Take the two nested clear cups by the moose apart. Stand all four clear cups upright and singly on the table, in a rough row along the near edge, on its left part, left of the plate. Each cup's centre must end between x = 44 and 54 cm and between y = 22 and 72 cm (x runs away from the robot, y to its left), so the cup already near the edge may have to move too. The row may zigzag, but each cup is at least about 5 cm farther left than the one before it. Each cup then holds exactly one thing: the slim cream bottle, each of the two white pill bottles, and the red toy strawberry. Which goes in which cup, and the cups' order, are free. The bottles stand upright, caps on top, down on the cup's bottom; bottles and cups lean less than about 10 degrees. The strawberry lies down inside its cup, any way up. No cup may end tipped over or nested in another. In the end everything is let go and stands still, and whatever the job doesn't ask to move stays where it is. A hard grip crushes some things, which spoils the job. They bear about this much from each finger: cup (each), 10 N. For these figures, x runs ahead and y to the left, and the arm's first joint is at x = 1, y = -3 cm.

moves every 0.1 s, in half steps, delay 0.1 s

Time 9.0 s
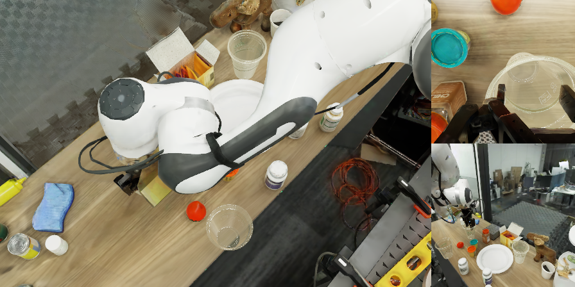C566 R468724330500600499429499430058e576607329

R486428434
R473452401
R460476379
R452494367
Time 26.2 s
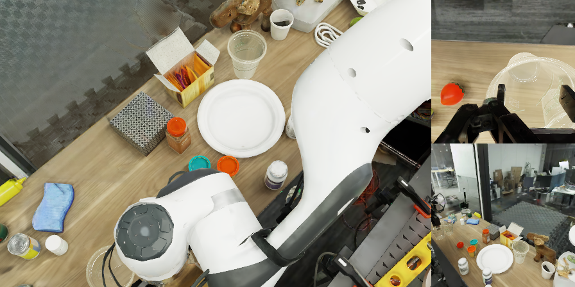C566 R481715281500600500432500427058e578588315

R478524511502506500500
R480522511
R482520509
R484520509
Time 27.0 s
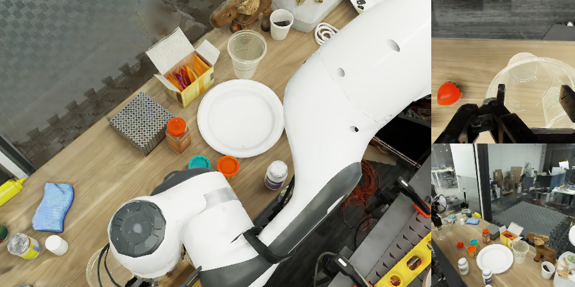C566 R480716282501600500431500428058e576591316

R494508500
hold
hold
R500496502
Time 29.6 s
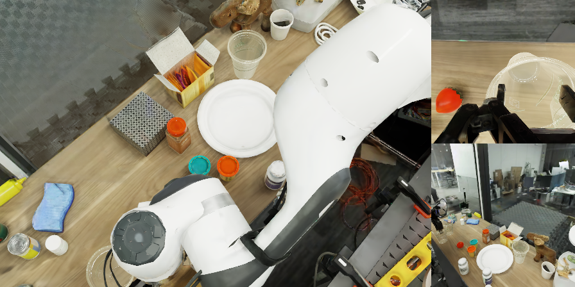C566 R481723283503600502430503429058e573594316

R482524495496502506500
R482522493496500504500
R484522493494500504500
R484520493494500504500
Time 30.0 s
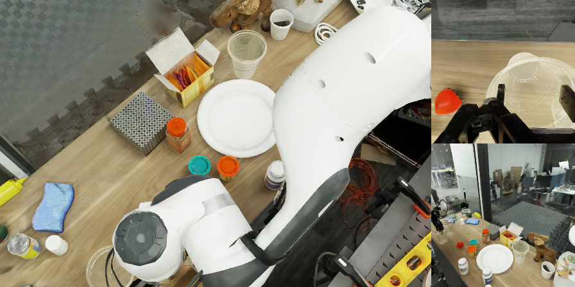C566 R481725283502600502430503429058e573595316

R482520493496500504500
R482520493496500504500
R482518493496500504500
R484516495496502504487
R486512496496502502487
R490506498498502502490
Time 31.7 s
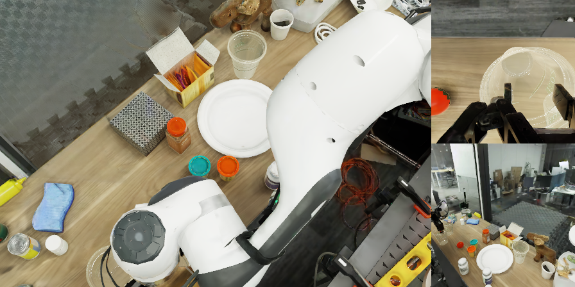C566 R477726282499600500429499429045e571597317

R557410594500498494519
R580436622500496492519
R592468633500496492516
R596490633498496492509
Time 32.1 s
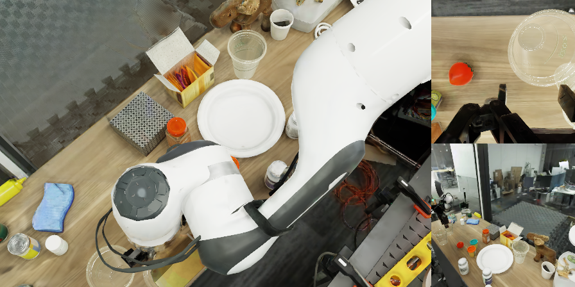C566 R478713296497600501428499431059e581590320

R586522611496494494500
R575546592496494496500
R554540552496494496500
R535528523498494498500
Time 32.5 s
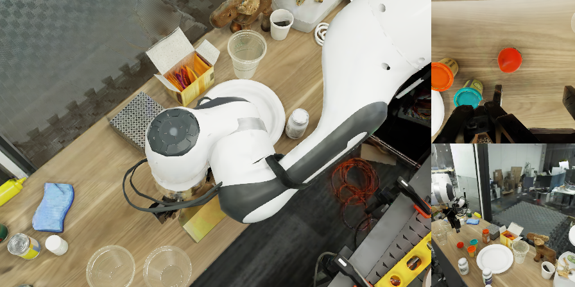C566 R489717316499600501427500431064e589588326

R518512501498492498500
R512504496498492500500
R512500496498492500500
R512500496498494500500
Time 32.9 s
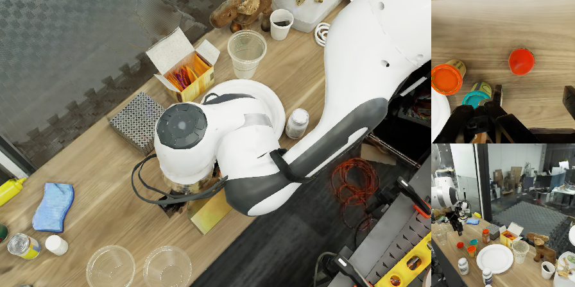C566 R491720318500600500427500431064e590589328

R512500496498494500500
R512500498498494498500
R512500498498494498500
R512500498
R510500500
R508498500
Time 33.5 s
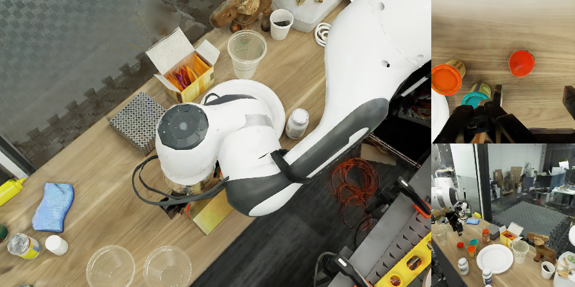C566 R491720318500600500429500430064e590589328

R504496498
R502494496
R500494496
R500494496
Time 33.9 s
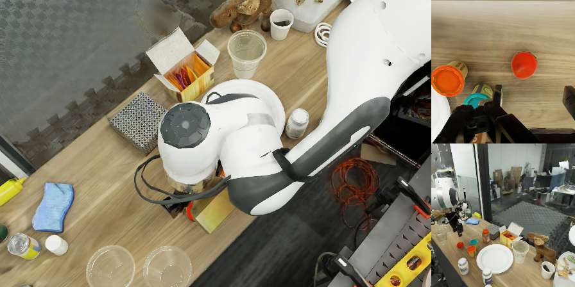C566 R492720318500600500430500429064e590589328

R500496498
hold
hold
hold
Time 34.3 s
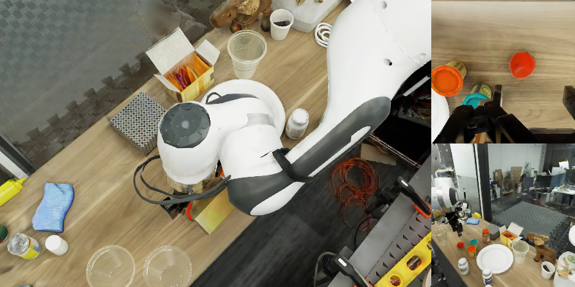C566 R492720318500600499429500429064e590589328

R500528500
R496558498
R496586498
R490608498
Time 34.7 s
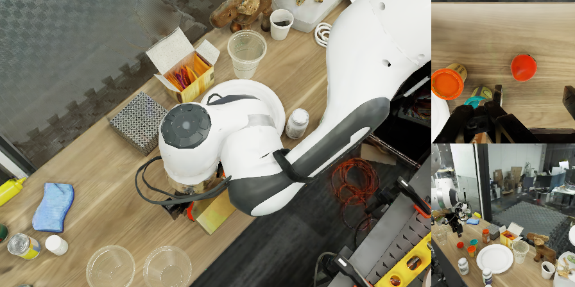C566 R493721317501600499429500429064e590590328

R488606498
R482598501
R480576503
R478560505
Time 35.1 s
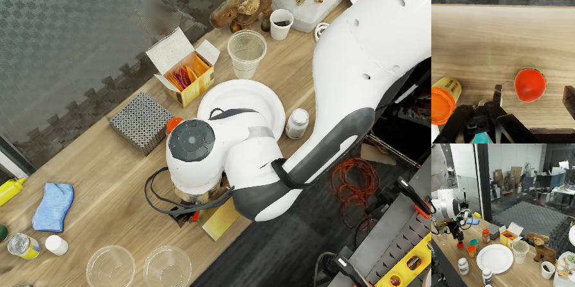C566 R495734317502600498430499428064e586596330

R480544505504504504500
R480534505506502504500
R482530505506502502500
R482528505506502502500
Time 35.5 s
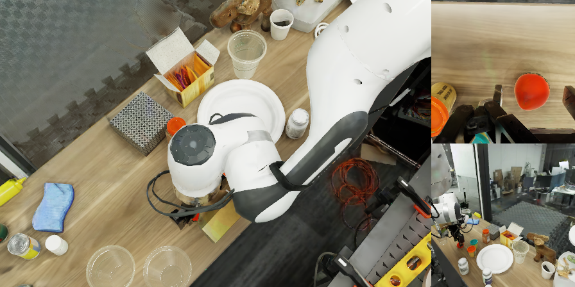C566 R494738317501600497430499428064e584599332

R482526505504504502500
R482526505504504502500
R484524505504504502500
R484524505
R484524505
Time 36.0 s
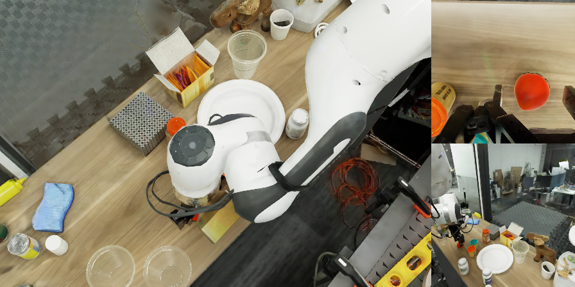C566 R494739317501600498430499428064e584600331

R486522502
R490516500
R494508500
hold
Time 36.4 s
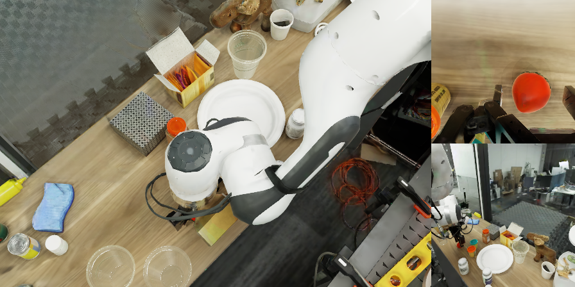C566 R492742317500600499429500429064e582602331

R500496502
R502496502
R502496502
R504496500
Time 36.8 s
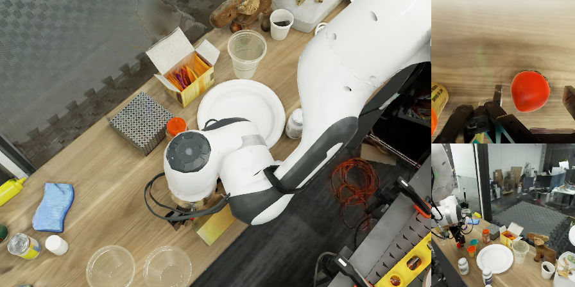C566 R492742317500600499429500429064e581603332

R504496500
R504496500
R504496500
R504496500
R504496500
R504496500
R504496500
R504496500
R504496500
R504498500
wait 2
R502500500500500500460
R500500500500500500460
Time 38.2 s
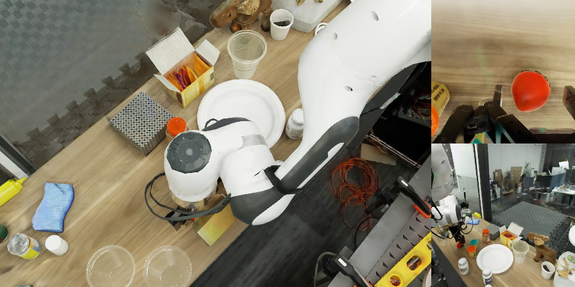C566 R492742317500600500429500429063e582602331

R500500500500500500460
R500500500500500500460
R500500500500500500460
R500500500500500500464
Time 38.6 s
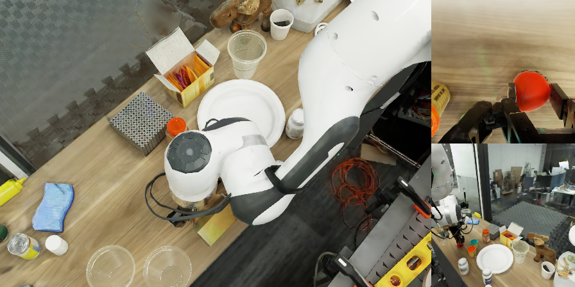C566 R492742317500600500429500429037e582602331

R500500500500500500464
R500500500500500500464
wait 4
R500466500
R500432500
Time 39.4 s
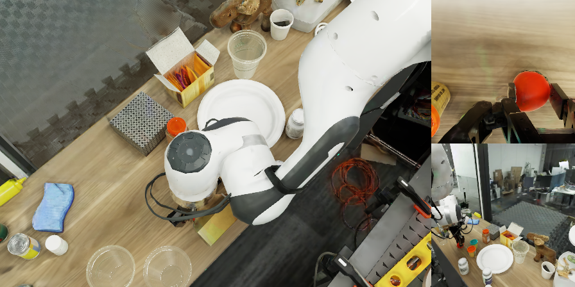C566 R492742317500600500429500429037e582601331

R500388500
R508356500
R512340496
R514338490502496494490
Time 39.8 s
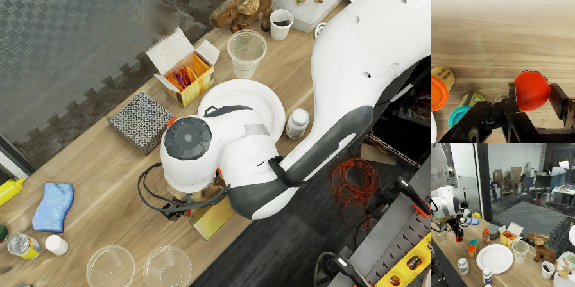C566 R490727317497600499428497430037e587595330

R502386446502496494490
R487434404500496494490
R474480369500496492490
R463504351498500492490
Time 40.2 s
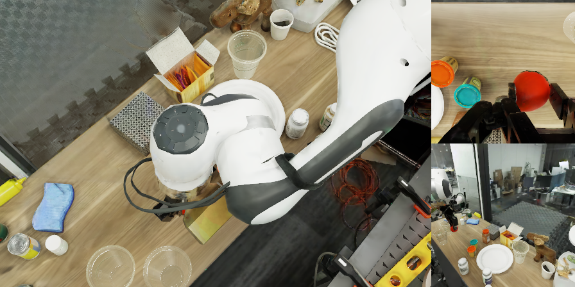C566 R488710310497600501430498429037e591585324

R455512351498502494490
R448516360498504494490
R457516409498504494490
R464514453498504496490
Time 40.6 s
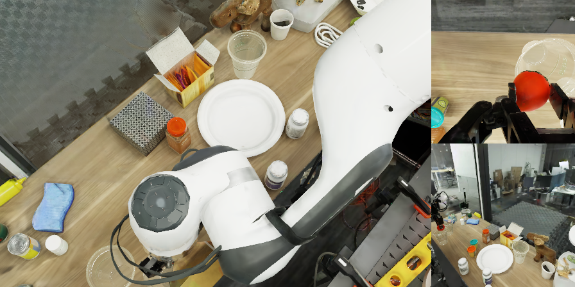C566 R484710287498600501431499428037e583585317

R474512487498504496490
R480512503498504496490
R482510503498504496490
R484508499
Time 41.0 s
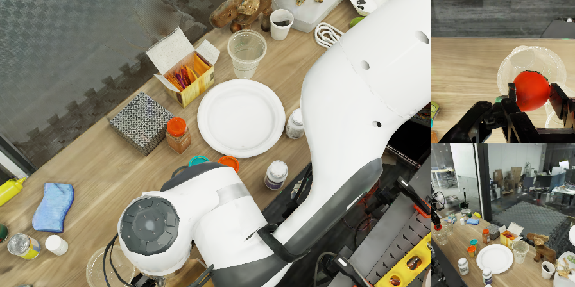C566 R482711283498600501430499429037e580586315

R486508496
R486506496
R486506498
R486506496
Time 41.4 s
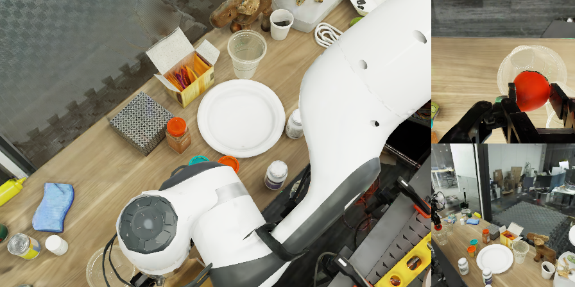C566 R481711283499600501430500429037e580586316

R490506496
R494504496
hold
hold
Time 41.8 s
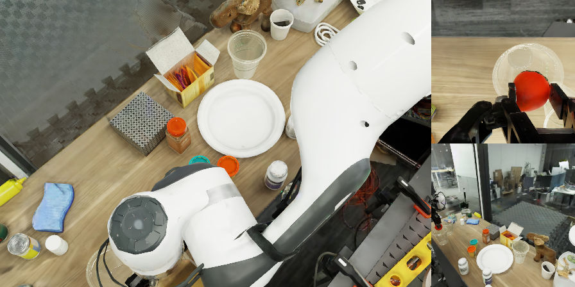C566 R480712282500600500429500429037e578588316

hold
R502498502
R504498502
R504498502
R504498502
R504498502
R504498502
R504498502
R504496502
R504496500
R504496500
R504498500
R504498500
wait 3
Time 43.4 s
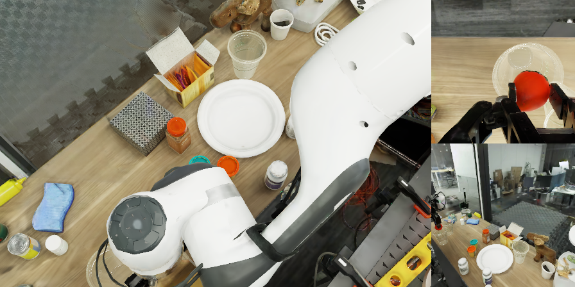C566 R480712283500600500429500429037e578588316

hold
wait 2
R496522500
R496542498
R494562496
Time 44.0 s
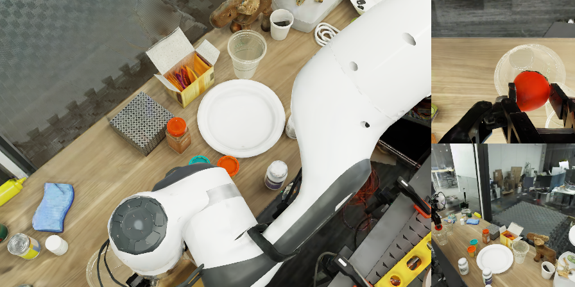C566 R480713283501600501429501430037e578588316

R490574490
R486580486
R484580487
R482566489
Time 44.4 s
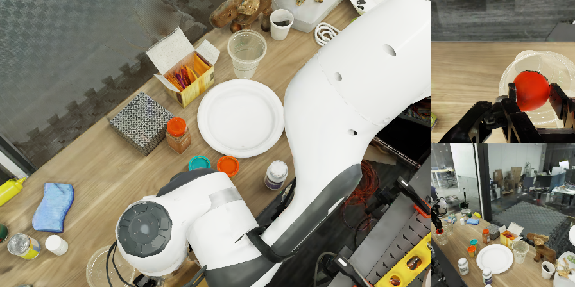C566 R482721284502600501429502430037e575591316

R478552491
R476538491
R474530491
R476526491
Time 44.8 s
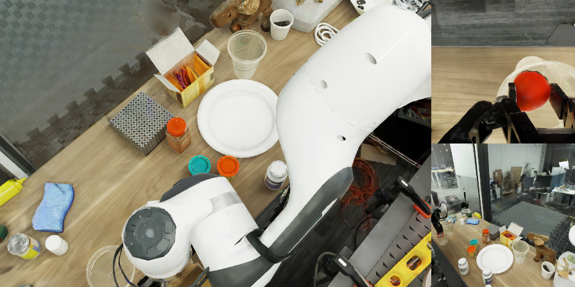C566 R483727283502600500429502430037e573594317

R476524491
R476524491
R478522491
R478522491
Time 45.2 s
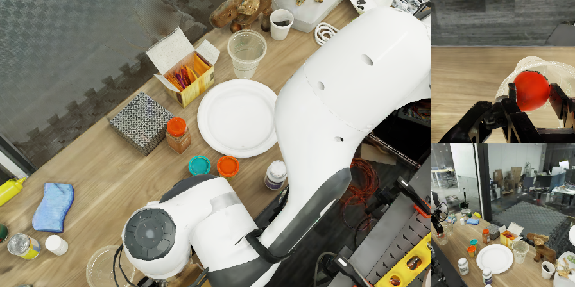C566 R483728283502600500429502430037e573595317

R478520491
R478520491
R482518491
R486514494498500502514
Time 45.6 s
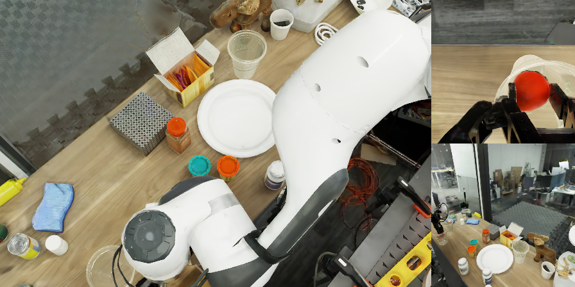C566 R481729283501600501429501429036e572596317

R492508496498500500511
R496500500498500500511
R498496502500500500505
R502494502
